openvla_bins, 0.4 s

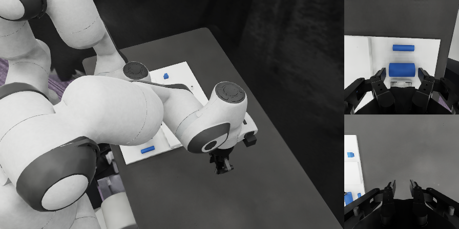R 129 145 1078, 0 59 81, 36 75 -55, 32. L -104 69 1311, 0 59 80, -92 32 -23, 70. Camera 1140, 0 -59 -80

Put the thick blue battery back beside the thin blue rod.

128 128 128 128 128 128 96 128 121 119 128 128 128 254
